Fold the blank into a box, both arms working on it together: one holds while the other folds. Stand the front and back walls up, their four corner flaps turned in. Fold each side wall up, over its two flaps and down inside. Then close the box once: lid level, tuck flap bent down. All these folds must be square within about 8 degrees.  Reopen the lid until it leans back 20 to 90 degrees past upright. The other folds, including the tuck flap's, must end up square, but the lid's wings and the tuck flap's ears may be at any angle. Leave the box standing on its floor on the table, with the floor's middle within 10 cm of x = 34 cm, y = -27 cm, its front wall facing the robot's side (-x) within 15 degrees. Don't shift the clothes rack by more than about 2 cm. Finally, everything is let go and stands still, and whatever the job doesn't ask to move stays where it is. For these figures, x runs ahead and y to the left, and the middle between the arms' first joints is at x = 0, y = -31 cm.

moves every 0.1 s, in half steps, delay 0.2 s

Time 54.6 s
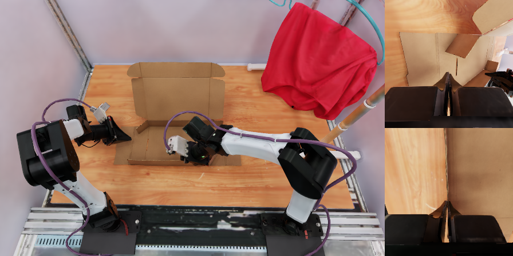C560 R496707332451587503500497600002 L431706362565561546569427499000

L539504551495498497500
L556504526495496497500
L560502501496494500500
L559504485496492500500
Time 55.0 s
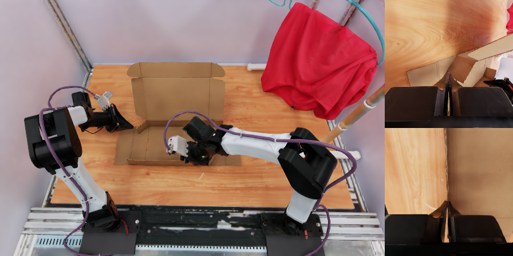C560 R496707332451587503500497600002 L432706373566560545568427496000

L547500479496492503500
L533490488502492505500
L515488496504494506500
L504492496504496506500
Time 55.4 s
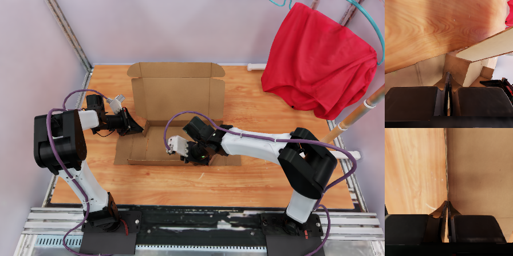C560 R496707332451587503500497600002 L444708370569560540566425498000

L468496479502498505500
L439500460502498505500
L415498415
L406494370
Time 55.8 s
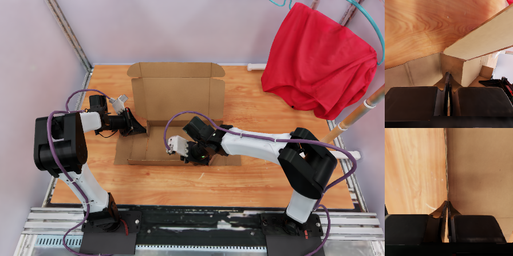C560 R496707332451587503500497600002 L445707368569560541567426496000

L426490340
L447486330
L472488343501506498500
L490492351498504495500
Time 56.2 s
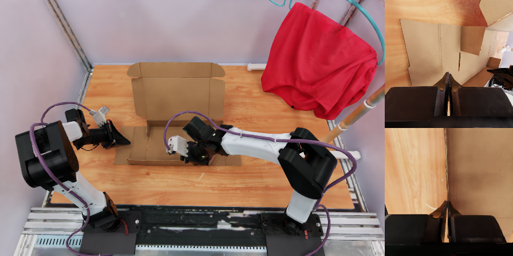C560 R496707332451587503500497600002 L429707353565561545569428499000

L516494383496500494500
L533492412496496494500
L566492444498500495500
L585492469
